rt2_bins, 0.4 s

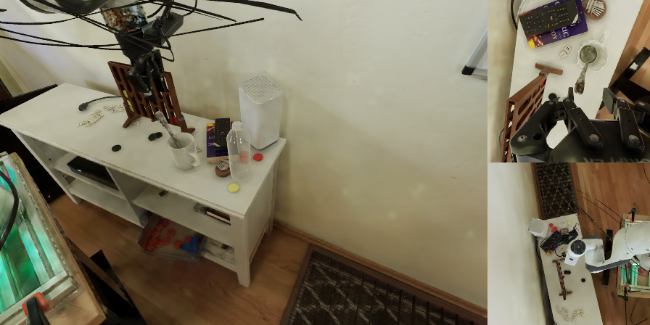R 450 33 242, 8 -1 -100, -83 -55 -6, 49. Camera 182 -577 570, 50 52 -70, 69 -72 -4

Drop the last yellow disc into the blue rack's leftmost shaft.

0 117 92 111 146 137 94 113
